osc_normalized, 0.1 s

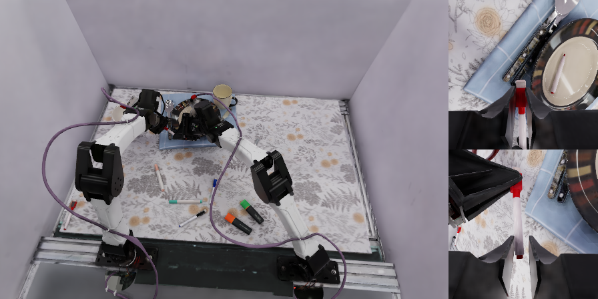R 442 192 95, 32 80 -50, 43 -59 -68, 16. L 488 262 92, 57 16 -80, 73 -54 42, 11. Camera -132 -20 943, 53 2 -85, 7 -100 1

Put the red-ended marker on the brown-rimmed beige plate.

[0.000, 0.002, -0.004, 0.002, 0.005, 0.001, 1.00, -0.002, 0.002, 0.002, 0.000, 0.000, 0.000, 1.00]
